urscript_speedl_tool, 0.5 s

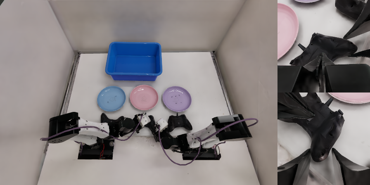R 89 929 263, -58 35 74, 79 0 62, 40. L 33 901 299, 80 36 48, 48 11 -87, 3. Camera 967, -1 87 49, 100 1 0

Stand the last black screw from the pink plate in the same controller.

speedl(in_tool([0.000, 0.000, 0.000, 0.00, 0.00, 0.00]), a=5) # right
rq_move(154) # right
speedl(in_tool([-0.001, -0.001, 0.000, 0.00, 0.00, 0.00]), a=5) # left
rq_move(255) # left
